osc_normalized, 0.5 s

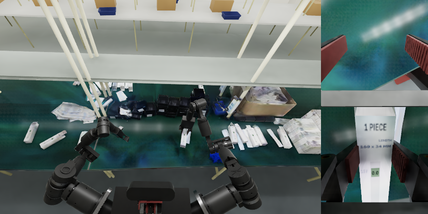R 511 -242 113, 0 0 -100, -18 -98 0, 39. L 416 251 175, 18 -13 -98, -43 -90 4, 82. Camera -118 -16 1248, 62 -1 -78, 1 -100 3

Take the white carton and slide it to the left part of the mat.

[-0.012, 0.559, 0.001, 0.006, 0.001, -0.714, 0.33, 0.111, -0.829, 0.071, -0.072, -0.161, -0.419, -0.88]
